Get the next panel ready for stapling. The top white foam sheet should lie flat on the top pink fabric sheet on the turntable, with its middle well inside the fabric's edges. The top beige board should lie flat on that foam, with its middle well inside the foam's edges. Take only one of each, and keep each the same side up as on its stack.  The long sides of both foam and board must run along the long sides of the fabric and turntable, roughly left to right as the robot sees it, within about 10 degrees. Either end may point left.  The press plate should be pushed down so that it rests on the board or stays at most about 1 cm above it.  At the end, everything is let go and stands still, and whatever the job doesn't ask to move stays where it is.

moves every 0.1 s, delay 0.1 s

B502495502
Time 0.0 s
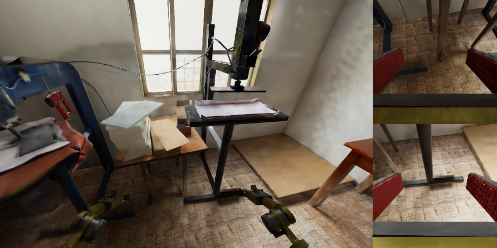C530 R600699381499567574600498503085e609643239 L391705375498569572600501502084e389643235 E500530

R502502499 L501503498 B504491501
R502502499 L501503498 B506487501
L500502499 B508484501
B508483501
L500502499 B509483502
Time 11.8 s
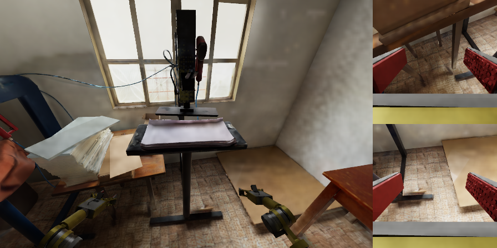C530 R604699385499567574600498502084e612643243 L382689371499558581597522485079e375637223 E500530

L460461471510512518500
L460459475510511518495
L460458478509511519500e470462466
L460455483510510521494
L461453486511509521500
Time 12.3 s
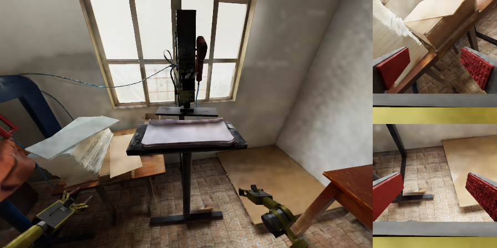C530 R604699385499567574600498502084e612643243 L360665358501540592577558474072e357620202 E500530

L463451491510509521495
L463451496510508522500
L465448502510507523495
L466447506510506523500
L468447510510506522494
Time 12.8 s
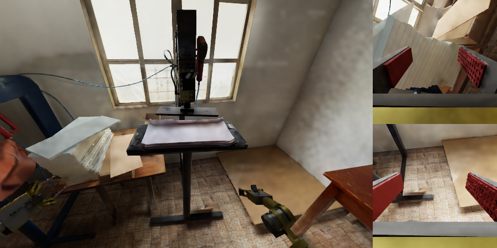C530 R604699385499567574600498502084e612643243 L341637356504522597542588479065e351609195 E500530

L468447512510504522500
L473451511509503520495e497507514
L476457509508503517500e498508515
L481469507506501513500
L488479505504500508500
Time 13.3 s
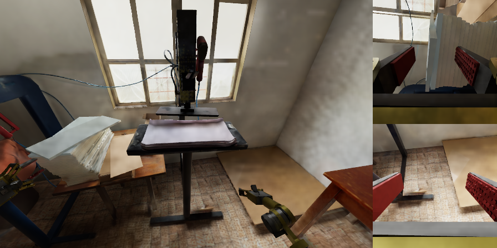C530 R604699385499567574600498502084e612643243 L327612361506508600505600492059e348610200 E500530

L494490502502500504500
L498497500
hold
hold
L500504508502501500490
L500509515503501500490
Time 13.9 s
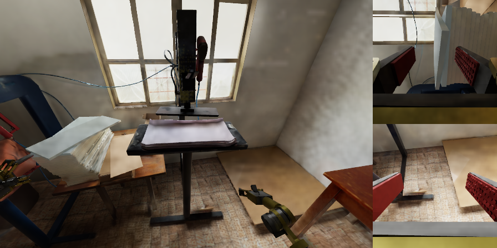C530 R604699385499567574600498502084e612643243 L325609362506505600499600495057e347611203 E500530

L500508521503500499483
L500507524503500499491
L501503522502500500488
L501499520502500500494
L501499511501500500463
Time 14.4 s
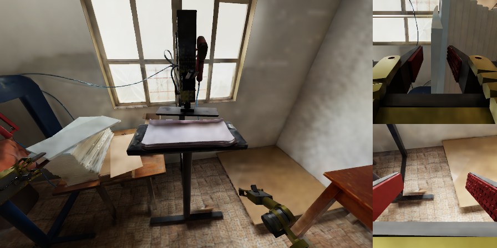C530 R604699385499567574600498502084e612643243 L325613373506500600500600500035e349618214 E500530

L500499502500500500467
L500499500500500500480
hold
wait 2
L500492500
L500486500
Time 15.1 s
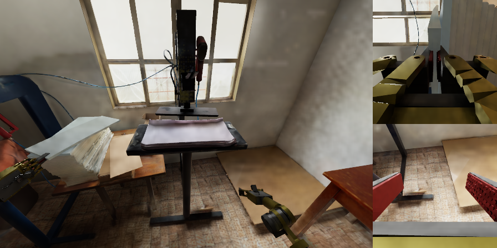C530 R604699385499567574600498502084e612643243 L325612375506500600499600500004e348618216 E500530

L501477501500502500496
L501469501500504500496
L501475501500504501496
L500484501500503501496
L500492501
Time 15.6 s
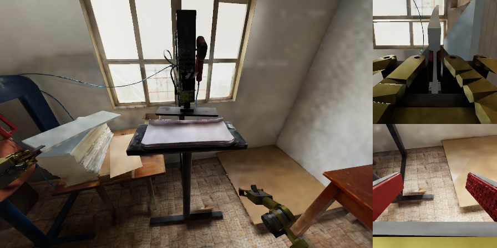C530 R604699385499567574600498502084e612643243 L325600376511500599499600500004e341611216 E500530

L500498500
hold
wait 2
L507498506500502500496
L515497511500503500496
L528494520500506500496
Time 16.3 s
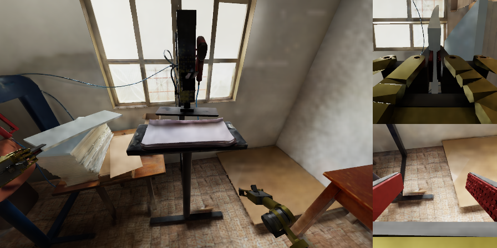C530 R604699385499567574600498502084e612643243 L327599377513500599499600500004e338609218 E500530

L539491527500510500496
L546489533500512500496
L551489537500512500496
L553488536501512500496
L553487536501513500496
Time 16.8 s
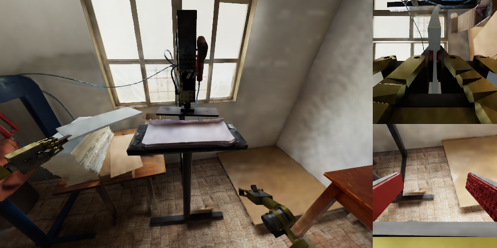C530 R604699385499567574600498502084e612643243 L351595394532500595500600500004e332605235 E500530

L554487534500513500496
L556487531501514501496
L559488525501515501496
L560488522500514500496
L563490514501515500496
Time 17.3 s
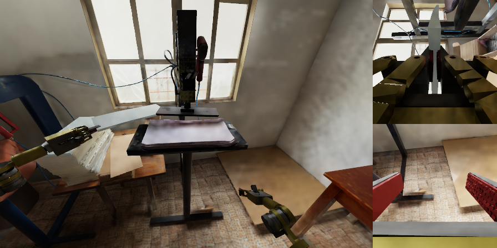C530 R604699385499567574600498502084e612643243 L382591410556501583499600500004e330599260 E500530

L564491508501516500496
L564494501500516500496
L563495495501516500496
L563498491500516499496
L560497490500515500496
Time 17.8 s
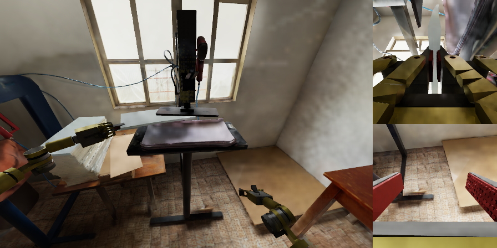C530 R604699385499567574600498502084e612643243 L416589411579501562499600500004e337596281 E500530

L557499490501514500496
L554501492500513500496
L550504494500512500496
L547506495500511500496
L534506498500508500496
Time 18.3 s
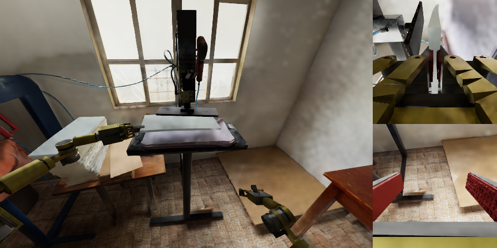C530 R604699385499567574600498502084e612643243 L445591407592501540499600499004e349595296 E500530

L523504498500505500496
L511502500
L503499500
hold
hold
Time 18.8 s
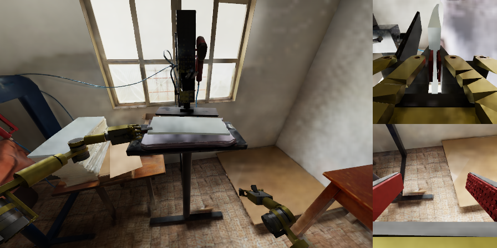C530 R604698385499567574600498502084e612643243 L454593406594501534499600499004e355594301 E500530

hold
L497504499500500502496
L494509499500499503496
L496511500499499505508
L499513499497500507500
L500506500497500508514
L500499501498500508513
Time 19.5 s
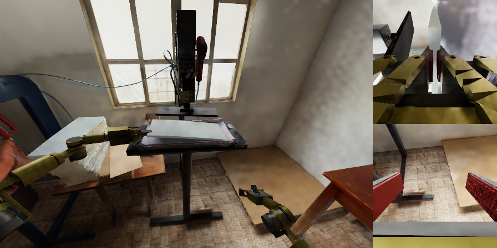C530 R604698385499567574600498502084e612643243 L453598406593511535490599496006e352591301 E500530

L501500501497500511519
L501503501495500514513
L501504502495500516514
L502506502495500518508
L501505502496501517510
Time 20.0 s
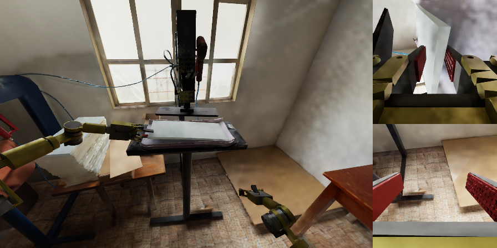C530 R604698385499567574600498502084e612643243 L453601406587537532465593487029e350576306 E500530

L500503502496501514507e515477514
L493501501498500508505e509494506
L487498501
L481495500500500499500
L478491499501500497500
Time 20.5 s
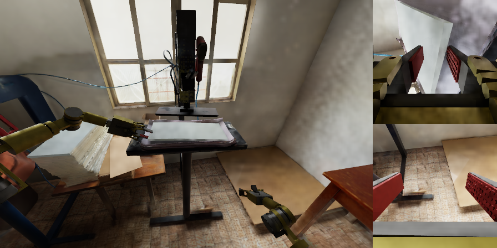C530 R604698385499567574600498502084e612643243 L449602407580552530451585482035e353567309 E500530

L476483499503499493500e489516489
L474478499503499490500e489520488
L480483499502500492500
L486489500502500495500
L493495500
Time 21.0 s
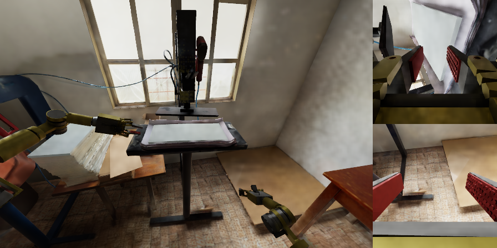C530 R604698385499567574600498502084e612643243 L438594406586541532462591487035e348572305 E500530

L498499500
hold
hold
L494499501500497499500
L489499500500494498500
L479500499502489496505
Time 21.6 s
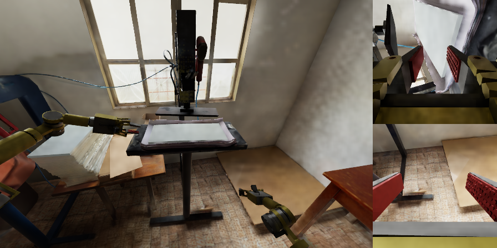C530 R604698385499567574600498502084e612643243 L435593406586538535464592487035e345575301 E500530

L471500500503485494505
L462503498504482493507
L457502498505479492505
L457505496505478492506
L459506496505478493505
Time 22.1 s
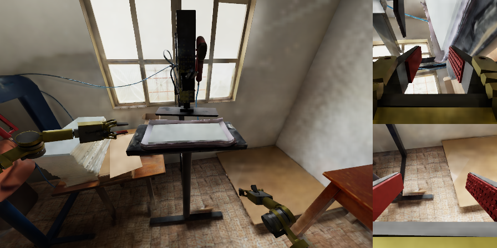C530 R604698385499567574600498502084e612643243 L417591407572522565482597486041e331585278 E500530

L464511494505478495506
L468514493505478496505
L474522491503478497506
L478524490503477498505
L485529488501477500505
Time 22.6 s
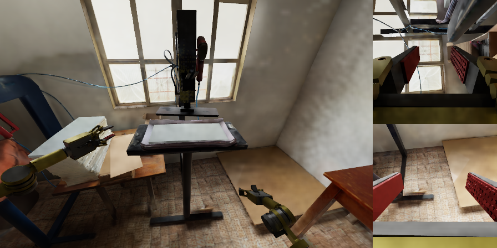C530 R604698385499567574600498502084e612643243 L397595405537508593497600493047e326593258 E500530

L491533486500477500500e507512516
L496535486499477500505
L502538485498477498500
L508543485497477497505
L512547487497477498500
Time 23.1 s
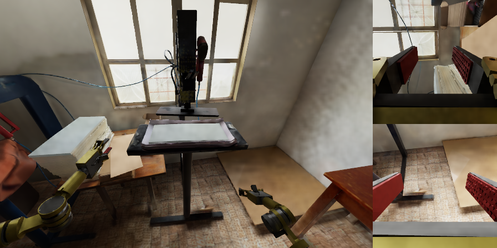C530 R604698385499567574600498502084e612643243 L391614397491509599499600491052e339609264 E500530

L520551491497479498505
L526555493496481497500e591551502
L531554498496485497500e587537499
L535553501496488497500
L537549505496492498500
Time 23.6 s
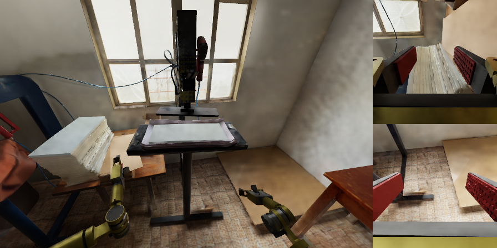C530 R604698385499567574600498502084e612643243 L402643394457516589506599486055e380636269 E500530

L541547508496495498500
L537542508496496498500e554498509
L534540507496497499500e549494510
L525529505498497499500
L517517504499498499500
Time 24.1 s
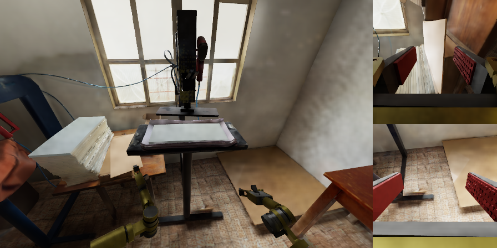C530 R604698385499567574600498502084e612643243 L421667397449523583511597480055e408637275 E500530

L508507502
L503501501
hold
hold
hold
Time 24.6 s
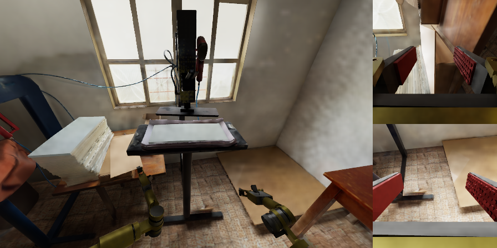C530 R604698385499567574600498502084e612643243 L424670398448524582512597479055e414635278 E500530

L497500503502500501495
L495501506505500503495
L493503509508500505481
L491504512510501507484
L489502516509501507482
L489500519507500505494
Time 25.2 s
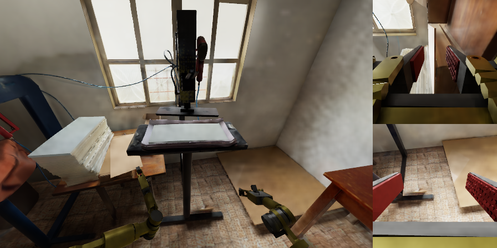C530 R604698385499567574600498502084e612643243 L420672403448509585505600493032e416631283 E500530

L492498517505500504491
L493497514503500503500
L497497508502500501474
L500498502501500501477e509492506
L501499500500500500488
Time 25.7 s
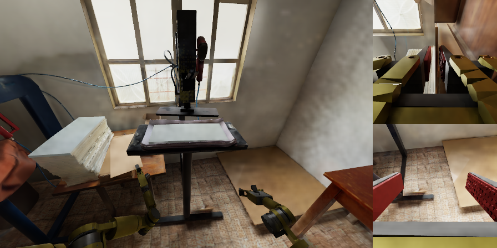C530 R604698385499567574600498502084e612643243 L416672409447500585500600500007e425622293 E500530

hold
hold
hold
L503493497500502500497
L506486494500505500497
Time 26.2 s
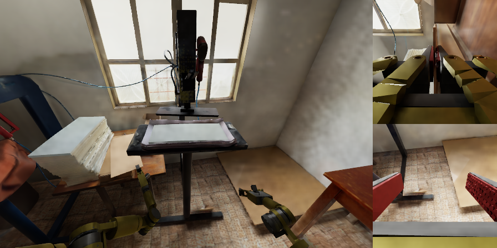C530 R604698385499567574600498502084e612643243 L417671410448500586500600500003e423623292 E500530

L502484493500504499497
L499481495500502500497
L499488497
L499498499
hold
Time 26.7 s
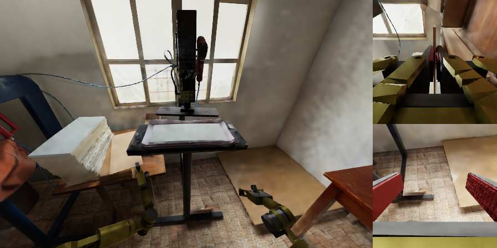C530 R604698385499567574600498502084e612643243 L418664407452500588500600500003e409632284 E500530

hold
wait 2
L495495498500503500497
L490491497500505500497
L478483495500508500497
L470476494500511500497
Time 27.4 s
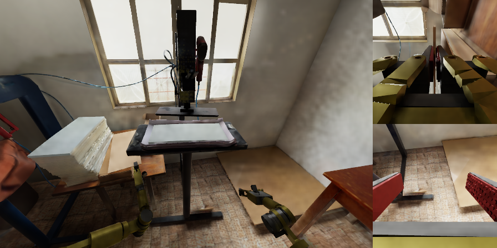C530 R604698384499567574600498502084e612643243 L416660407458500591500600500003e399633280 E500530

L465466492500512500497e427501466
L463457491500514500497e424492465
L470449492501510500497
L479443495501507501497
L490440497500504500497
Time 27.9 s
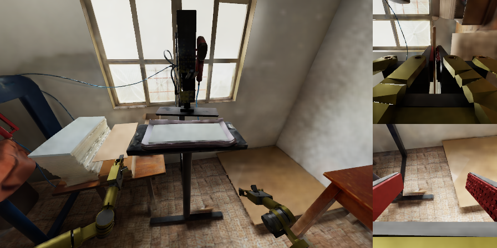C530 R604698385499567574600498502084e612643243 L400638403478500598500600500003e364631267 E500530

L494439498
L498439500
L500438500
L503438503501504499497
L506438507501506499497
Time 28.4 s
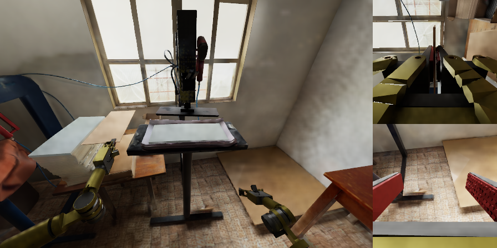C530 R604698385499567574600498502084e612643243 L398606403481501598500600499003e355623271 E500530

L511455515501514500497
L519471523501522499497
L516485519500522501497
L518491513501522501497
L518496507501522501497
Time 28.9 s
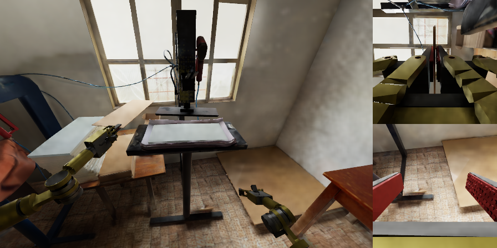C530 R604698385499567574600498502084e612643243 L408589411516500599501600500003e340607274 E500530

L519498502500523501497
L518498500500523501497
L519499498500522500497
L520499496500522500497
L521497496501523500497
